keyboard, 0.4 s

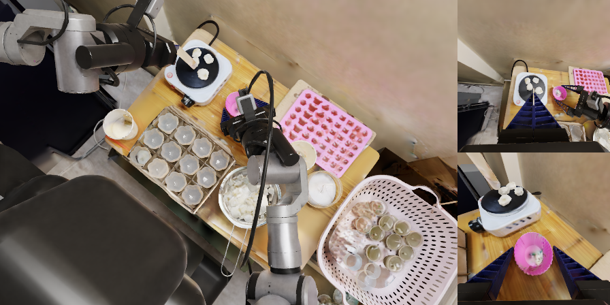R 26 903 316, -31 55 77, 93 0 37, 85. L -126 717 395, 47 74 49, 83 -18 -53, 2. Camera 935, 0 98 19, 100 0 0

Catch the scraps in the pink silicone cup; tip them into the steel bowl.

R> x22 L> x2
